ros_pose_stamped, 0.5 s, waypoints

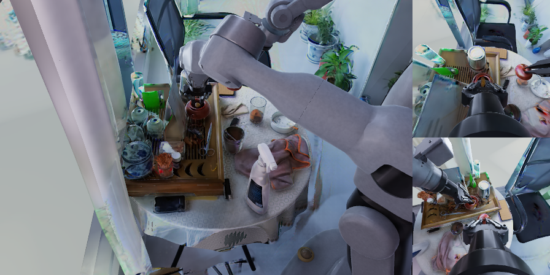R 596 -75 178, 37 21 -91, 50 -87 0, 12. L 659 39 110, 28 -27 -92, -68 -73 0, 18. Camera -17 713 974, 46 -49 -74, -73 -69 0
right_pose: {position: {x: 0.5957, y: -0.0747, z: 0.1783}, orientation: {x: -0.944, y: -0.252, z: -0.208, w: 0.054}}
right_gripper: {position: 0.0118}
left_pose: {position: {x: 0.6594, y: 0.0392, z: 0.1099}, orientation: {x: 0.913, y: -0.359, z: 0.182, w: 0.074}}
left_gripper: {position: 0.0181}

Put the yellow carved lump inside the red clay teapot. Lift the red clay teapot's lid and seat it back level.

right_pose: {position: {x: 0.5958, y: -0.0750, z: 0.1782}, orientation: {x: -0.944, y: -0.252, z: -0.208, w: 0.054}}
right_gripper: {position: 0.0053}
left_pose: {position: {x: 0.6611, y: 0.0375, z: 0.1055}, orientation: {x: 0.912, y: -0.363, z: 0.177, w: 0.073}}
left_gripper: {position: 0.0331}
